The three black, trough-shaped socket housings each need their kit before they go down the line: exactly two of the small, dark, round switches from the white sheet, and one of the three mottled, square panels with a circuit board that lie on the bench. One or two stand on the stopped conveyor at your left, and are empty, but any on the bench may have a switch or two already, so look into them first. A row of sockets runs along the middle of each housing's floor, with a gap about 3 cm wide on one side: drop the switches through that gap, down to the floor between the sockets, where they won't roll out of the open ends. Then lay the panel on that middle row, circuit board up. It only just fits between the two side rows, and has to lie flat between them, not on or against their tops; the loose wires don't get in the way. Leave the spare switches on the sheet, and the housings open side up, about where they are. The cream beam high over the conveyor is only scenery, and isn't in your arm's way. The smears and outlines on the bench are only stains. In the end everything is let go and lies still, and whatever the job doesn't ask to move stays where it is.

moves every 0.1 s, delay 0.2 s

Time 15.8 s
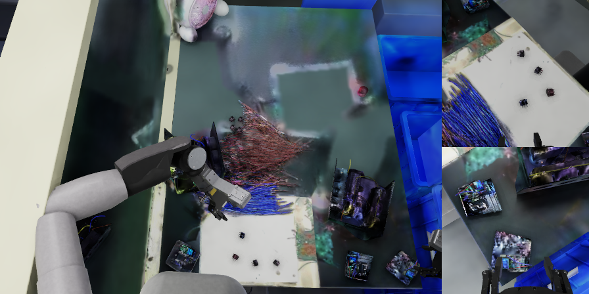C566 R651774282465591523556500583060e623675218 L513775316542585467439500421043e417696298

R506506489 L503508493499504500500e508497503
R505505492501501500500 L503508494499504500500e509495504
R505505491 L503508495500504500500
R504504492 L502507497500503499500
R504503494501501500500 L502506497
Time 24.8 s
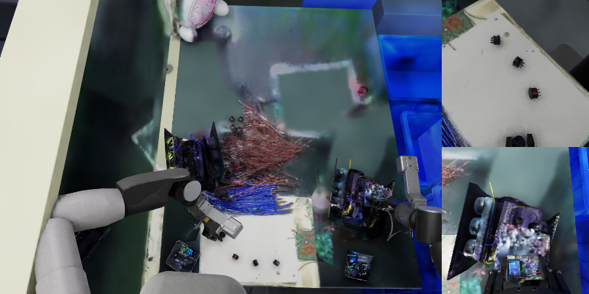C566 R623761323504590544600500491044e623676218 L508796303541586469439500421022e413702295

R494501509501503500490
R494502508500504500490
R493502509500503500490
R495502508500503500490
R496501507
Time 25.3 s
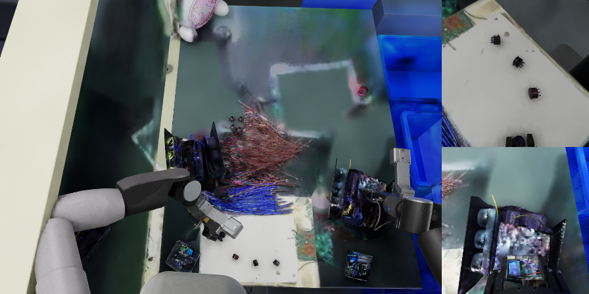C566 R619762329508590543599500483044e624678224 L508796303541586469439500421022e413702295

R496501508500502500490
R496501508501503500490
R496500507
R498500503
R499501502
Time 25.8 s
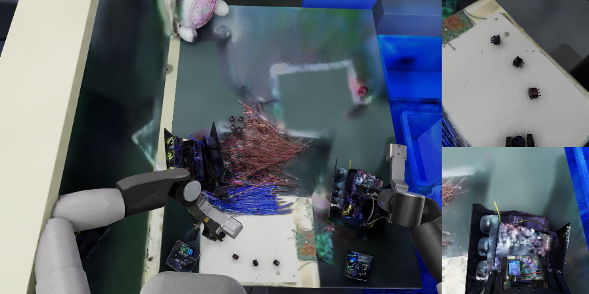C566 R617762332510590543598500479044e624679227 L508796303541586469439500421022e413702295

R499500501
hold
R499512501500501500490 L500488500
R499524501 L500475500
R499531498498500501490 L493470502
R499529497 L485474503501499500490
R500524498 L476481502502499501490
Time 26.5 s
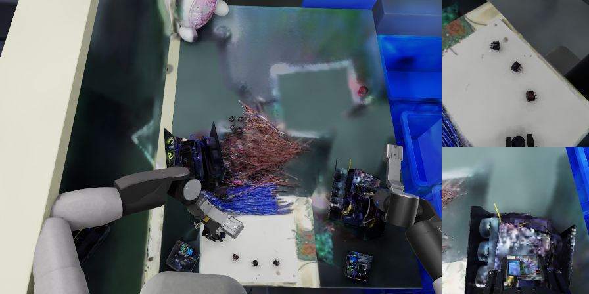C566 R617767333510589544598500478044e624680229 L507790302541586468439500421022e411700295

R499522498 L473484502502499501490
R499517498 L470487501502499501490
R499515498 L469489501502499501490e473493482
R500511499 L469489500502499501490e474495481
R499509498 L471489500502499501490
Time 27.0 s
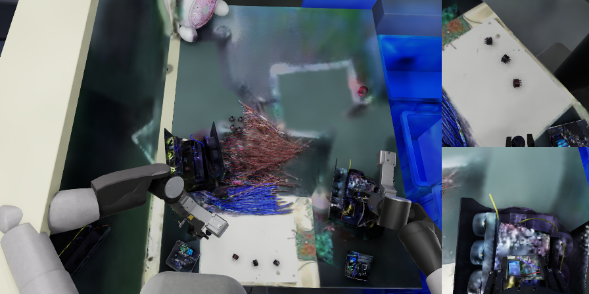C566 R617777333509590543598501478044e624682233 L495782303540587471440501420022e400693290

R500506499 L470490499502499501490
R499505499 L470490500503499501490
R500503499 L469491500
R500503499 L469491500502499501490
R500502499499500500514 L468492500502498501490
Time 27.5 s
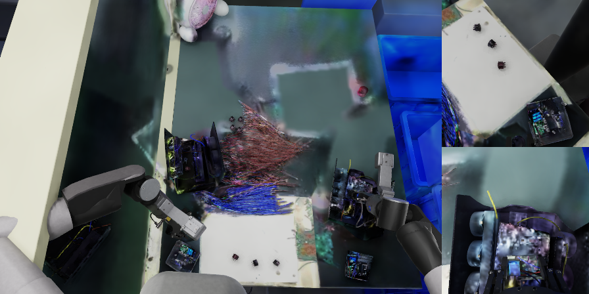C566 R617780333509590543598501478044e624682234 L480777302539589475441503420022e389689280

R500502499499500500511 L469492499502499501490
R499501499500500500509 L469492500502499501490
L469492500502499501490
L468493500503499501490
L468493500503499501490
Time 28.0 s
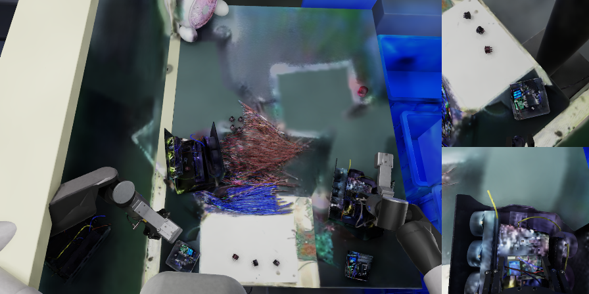C566 R617780333509590543598501478054e624682234 L465774301538590478441505419022e380685269

R501485499 L469493500
R501471500 L469493500502498501490
R500466496502494500500 L468494500502498501490
R498472488503488500500 L469494499502499501490
R500480479502484500500 L469495500502499501490
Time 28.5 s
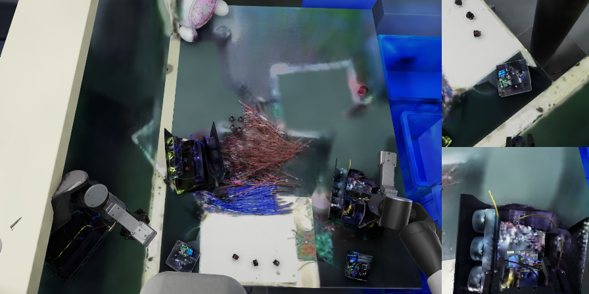C566 R617774331508590542598500480054e624681231 L450771301536591482442507419022e374682256

R500484477502481500500 L468495501502498501490
R501488474502481500500 L468494501503498501490
R502491472502481500500 L468494501503499501490
R501494472502481500500 L468495501502499501490
R501495472502481501500e493481482 L468495502502498501490
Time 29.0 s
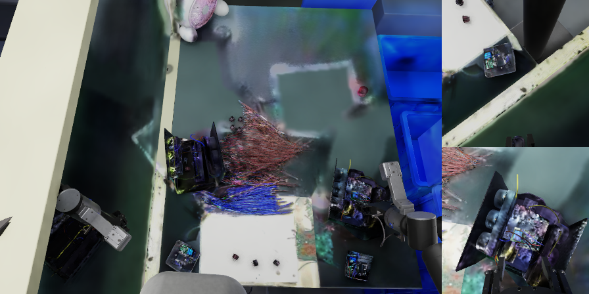C566 R616766320494589546599500513054e623675217 L434768299535593485443509419022e371681244

R501496472502481501507e493481486 L468495502503498501490
R504499470501481500507 L468495501503499501490
R503501470501481500505 L468496501503499501490
R502502470501481500500 L467497501503498501490
R502504470500481501500 L467497501
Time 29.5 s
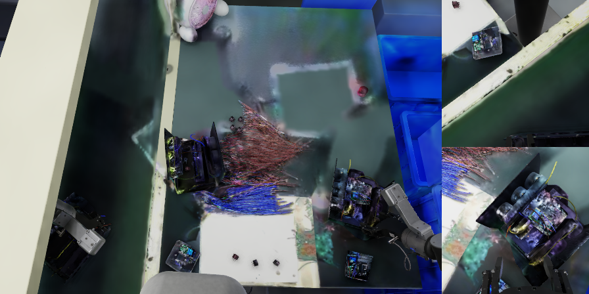C566 R615764307476586544588500547060e620668208 L419767299534593489443511419022e370680234

R502505471500481501500 L467497501502498501490
R502508472501481501500 L468497501503499501490
R501510472501481501500 L468498500
R501513473500481501500 L468499500502498501490
R500515475500480502500 L468499501503498501490e500493494
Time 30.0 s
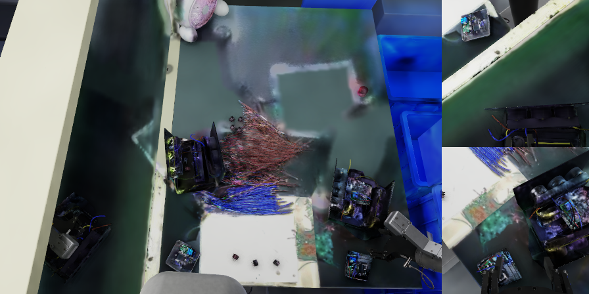C566 R616766293461585535566500575060e619665207 L403766298533594493443513419022e370680227

R500510486500488501500 L480499501e500492497
R501511490500490501500 L482502498
R499512489501488501500 L481503498
R499514487500488501500 L480502500501499501490
R499508492499493501500 L489501501
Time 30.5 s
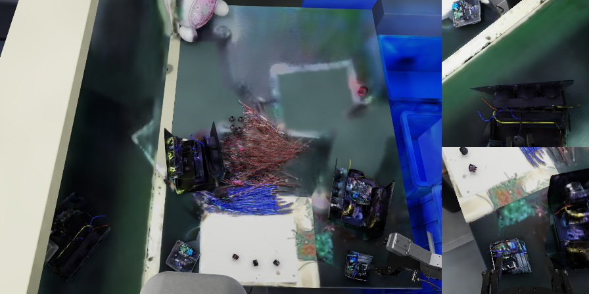C566 R616771284451584524543499590060e620667211 L391766298532595496444515419022e371678225

R500508496499494501500 L491501500
R500508496500493501500 L490501499
R499509496500494501500 L490501499501499500490
R499507496500495500500 L492501500
R499506496500495500500 L492502499
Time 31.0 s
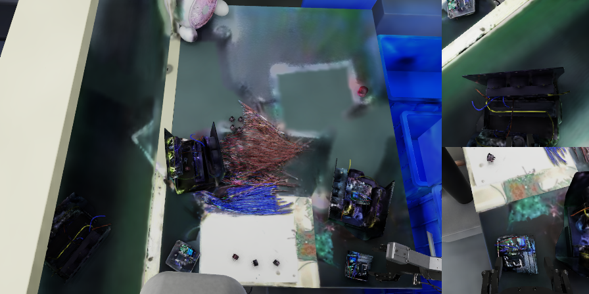C566 R616776281447583517531500595060e622670215 L385766298531595497444516419022e371678225

R499506497500495501500 L493502500
R499506497500495501500 L493502499
R499506497499496500500 L494501500e500494501
R500503498 L497501500e500494501
hold
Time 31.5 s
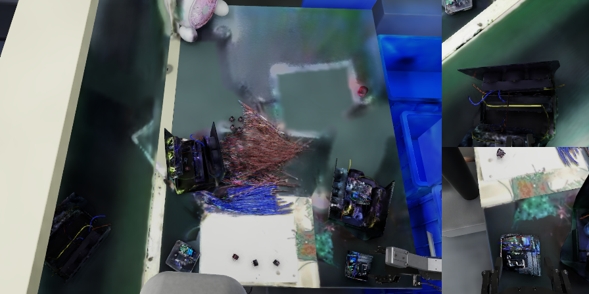C566 R616779279445583513523500597060e623672218 L382767298531595498445516418022e371677225

hold
hold
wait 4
R492511502501498500500 L503514499501500500490
R486521504501496500500 L505526498
R483523503500496501500 L506530493
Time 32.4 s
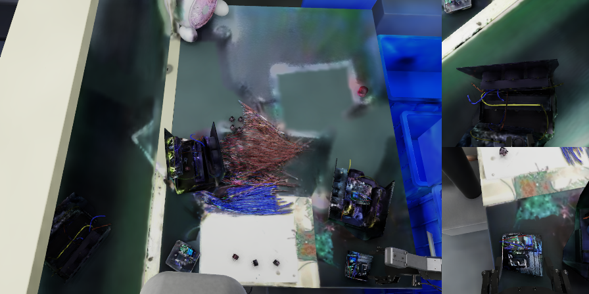C566 R616780279446583512521500598060e623673219 L381768298531595499445517418022e371676226

R487518502 L504524494
R493511500 L502514495
R494509500 L500512497
R494509501 L500513499
R494509500 L500513498
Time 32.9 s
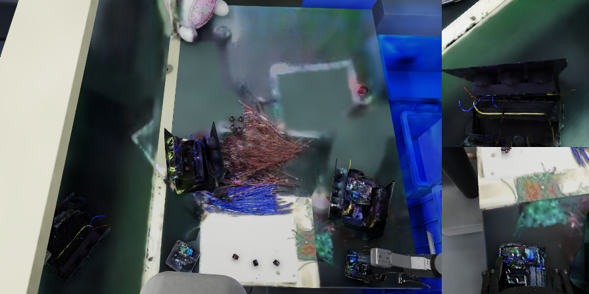C566 R610788280445583510517500598060e624676223 L383778297531595499445517418022e370677228

R495508500 L499510498
R496507499 L499509498
R496506500 L499508498
R497505500 L500508498
R496505500 L499508499
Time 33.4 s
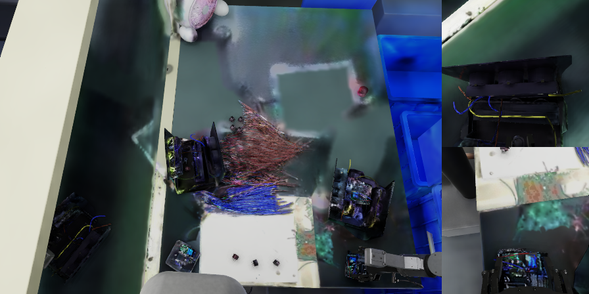C566 R608791281445583510517500598060e624678225 L383783297531595499445517418022e370678231

R497505499 L499506498
R498503499500499500460 L499503498500500500514
R499501500500499500460 L500502498500500500511
R500500500500500500460 L499501498500500500509
R500500500500500500460 L499501498
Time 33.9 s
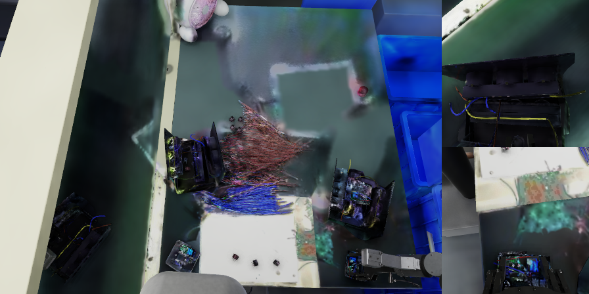C566 R606793281445583510517500599046e624678226 L383785297531595499445518419027e370679232

R500500500500500500460
R500500500500500500460 L499501498
hold
hold
hold
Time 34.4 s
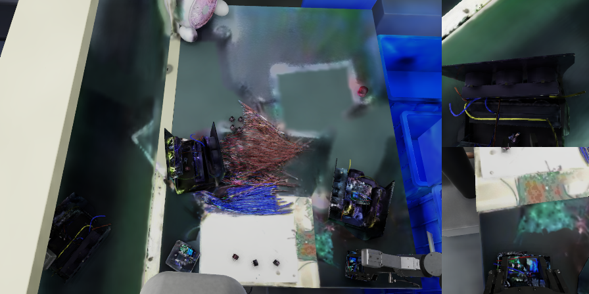C566 R606793281445583510517500599044e624678226 L383786297531595499445518419032e370679231

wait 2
L500485500
L500470500
L509465504500500500500
L518468504499500499500
L528476503
L531483502499500499500
L536488500498500498500
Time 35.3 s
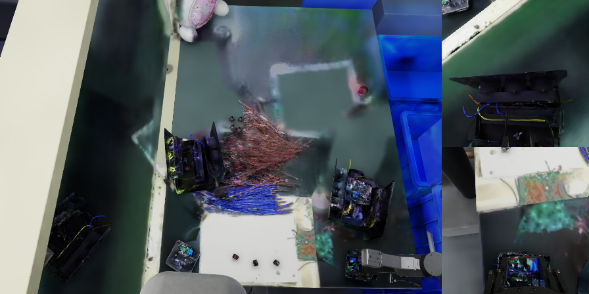C566 R606793281445583510517500599044e624678226 L388774296532595497445515418032e370677227

L537490500498500498500
L538493499498501499500
L538494500498501499500
L539495500498501498500
L539496500498501498500
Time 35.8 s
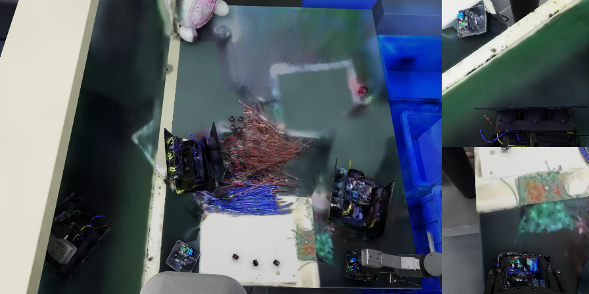C566 R606793281445583510517500599044e624678226 L405769295534594493447513416032e370677227

L539497499498501498500
L539498499498501498500
L539499499498501498500
L539499499498501498500
L539500498497501498512
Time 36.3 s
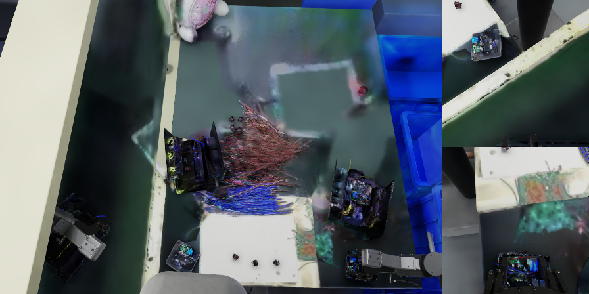C566 R606793281445583510517500599044e624678226 L423768295536593489448511415032e370679232

L539501498497501498512
L540502498498501498508
L540502497498501498500
L539502496497501498500
L539503496497501498500e506519522
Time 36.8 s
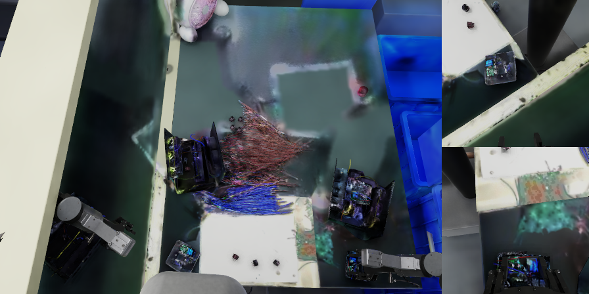C566 R606793281445583510517500599044e624678226 L441769295539591486448509415044e371683241

L539504496497501498500e507521522
L540504495497501497500
L539504496497502497500
L539503497497501498500
L539505497497501498500
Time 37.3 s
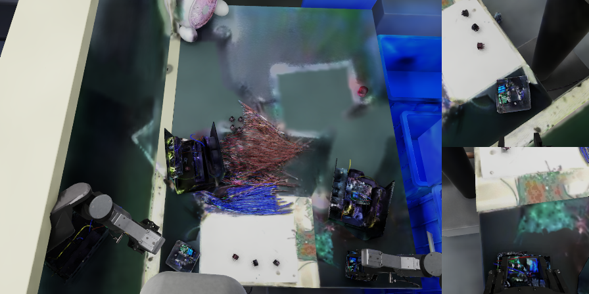C566 R606793281445583510517500599044e624678226 L459771294541589481448506415044e374691253

L539505496497501498500
L538506496497501498500
L538506497498501498500
L538507497497500498500
L538507496497500498500
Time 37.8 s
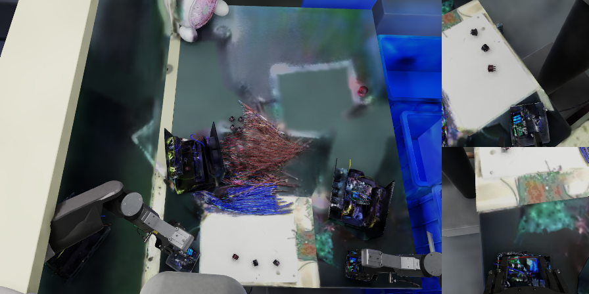C566 R606793281445583510517500599044e624678226 L478774293544587477448504415044e381699265

L537508496497501498500
L537508496497501497500
L523505497
L520505497
L522506499498500499500e516506513
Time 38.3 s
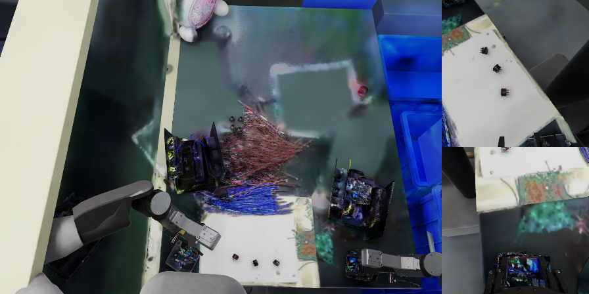C566 R606793281445583510517500599044e624678226 L495778292547584473448502415044e391707275

L524505497
L513503500
L511502500
L511503500
L512503499499501499500
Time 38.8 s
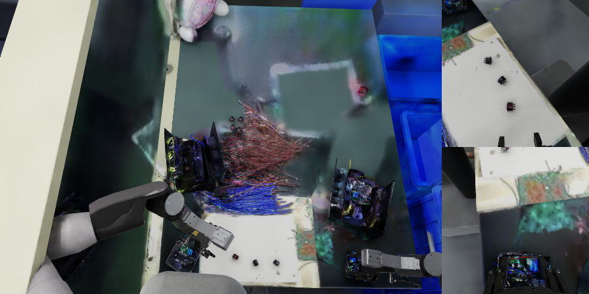C566 R606793281445583510517500599044e624678226 L503780292548583472448501414044e397710280

L510503498
L508502498
L508501498
L508502499499500499500
L508502499
